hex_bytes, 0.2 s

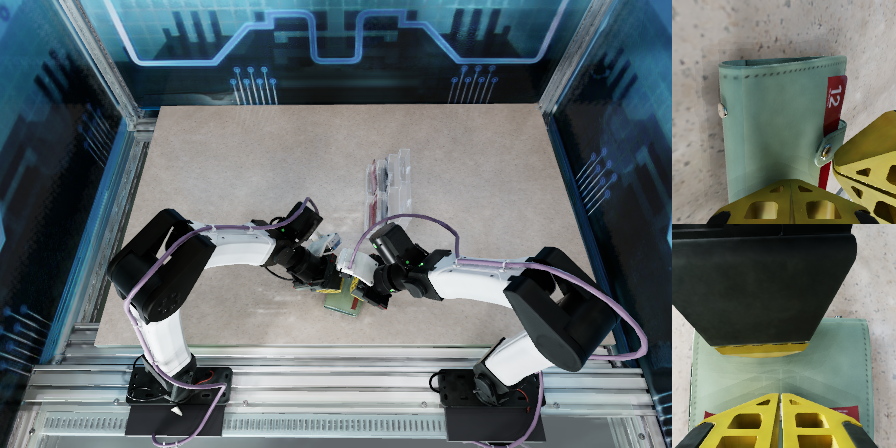R 36 897 372, -58 80 16, 27 0 96, 0. L -4 905 374, 65 74 -18, 73 -67 -16, 0. Camera 933, -1 86 51, 100 1 0

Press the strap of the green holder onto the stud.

7EC7FA818800800800FFF800800800800800800FFF
